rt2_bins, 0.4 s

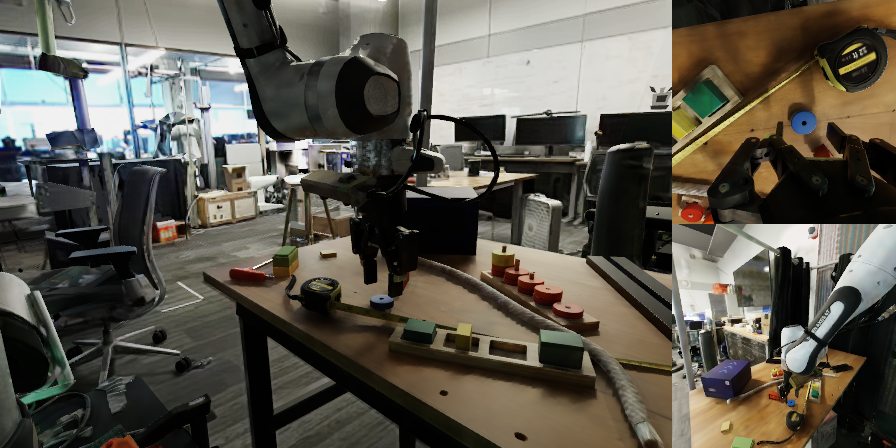R 491 101 33, -1 0 -100, 18 98 0, 55. Camera 61 -304 257, 63 75 -21, 76 -65 -3

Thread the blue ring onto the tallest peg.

0 128 128 119 128 128 128 80
